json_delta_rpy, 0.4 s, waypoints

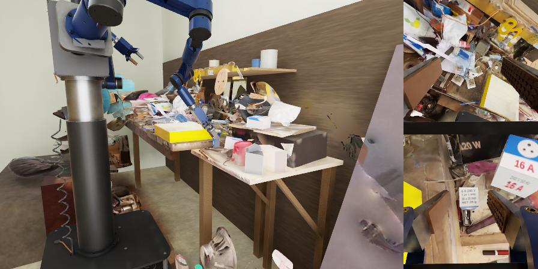R 516 -122 33, 58 -11 -81, -19 -98 0, 50. L 311 528 445, 77 1 -64, 32 -87 38, 75. Camera -75 -1147 261, 44 88 -18, 89 -45 0

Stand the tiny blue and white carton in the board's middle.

{"right": {"position": {"x": -0.1, "y": 0.9, "z": -3.1}, "rotation": {"roll": -0.2, "pitch": 0.1, "yaw": -0.1}, "grip": 0.58}, "left": {"position": {"x": -0.2, "y": 0.0, "z": -0.2}, "rotation": {"roll": -0.1, "pitch": 0.0, "yaw": 0.0}}}
